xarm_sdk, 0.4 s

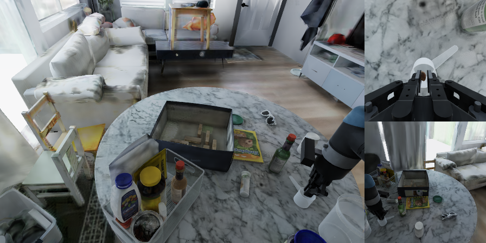R 343 -99 68, 0 -1 -100, 35 -94 1, 10. Camera 376 437 585, 57 -54 -62, -66 -75 4
arm.set_servo_cartesian([343.3, -98.7, 68.0, 179.6, 0.0, 20.2])
arm.set_gripper_position(103)

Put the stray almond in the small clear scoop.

arm.set_servo_cartesian([342.7, -97.9, 64.7, 180.0, 0.2, 20.2])
arm.set_gripper_position(253)
